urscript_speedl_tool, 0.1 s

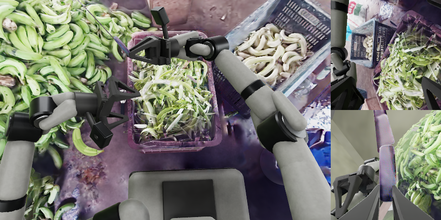R -75 467 308, -86 -31 -40, -51 60 62, 15. L -78 497 171, 84 52 15, -40 79 -46, 90. Camera 1032, 3 95 31, 100 -3 0

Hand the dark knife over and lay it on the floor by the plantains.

speedl(in_tool([-0.011, 0.005, 0.001, -0.02, -0.02, 0.02]), a=5) # right
rq_move(255) # right
speedl(in_tool([0.000, 0.000, 0.000, 0.00, 0.00, 0.00]), a=5) # left
rq_move(2) # left
